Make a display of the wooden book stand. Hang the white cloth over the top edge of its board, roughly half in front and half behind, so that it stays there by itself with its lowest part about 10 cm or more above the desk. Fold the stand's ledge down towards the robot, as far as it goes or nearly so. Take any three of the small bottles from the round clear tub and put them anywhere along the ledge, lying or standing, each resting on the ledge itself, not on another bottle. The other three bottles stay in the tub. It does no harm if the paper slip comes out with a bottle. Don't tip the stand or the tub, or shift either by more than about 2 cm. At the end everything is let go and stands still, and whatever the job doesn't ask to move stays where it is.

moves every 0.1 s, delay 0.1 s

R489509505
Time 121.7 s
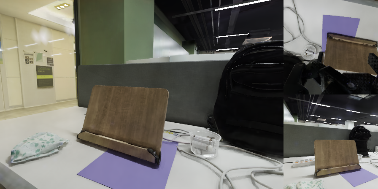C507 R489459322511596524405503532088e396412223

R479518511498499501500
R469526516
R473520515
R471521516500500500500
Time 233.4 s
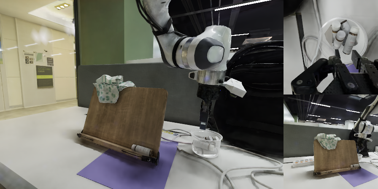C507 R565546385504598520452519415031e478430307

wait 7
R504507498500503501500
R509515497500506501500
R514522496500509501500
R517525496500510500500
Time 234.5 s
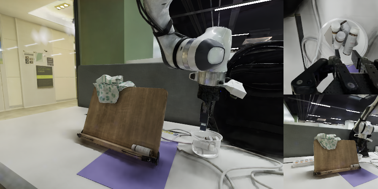C507 R566549385503598520448518416031e479431307

R517523498500509499500
R514515501500506499500
R510508503501504498500
R508506504501502498500
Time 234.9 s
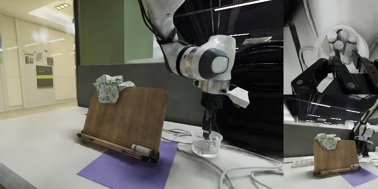C507 R568554383503598519443517420031e481435308

R506508504
R506511505
R506513505
R505512505
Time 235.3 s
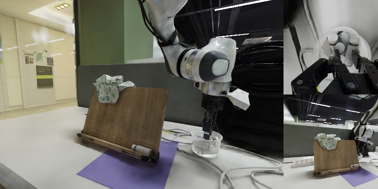C507 R569556384503598519443518420031e482437309

R505512506
R504513505
R504515505
R503512504
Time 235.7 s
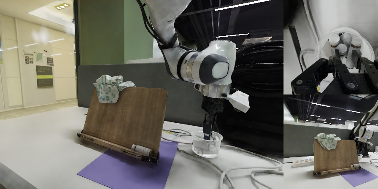C507 R570558384504598520443518420031e483438309

R503509503
R503506503
R503503503
R503503503500501498469
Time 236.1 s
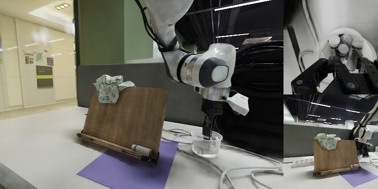C507 R570560385504598520442518420031e483440310

R503503502500501498469
R502502501500501499473
R500503500500501500479
R500503500500501500479
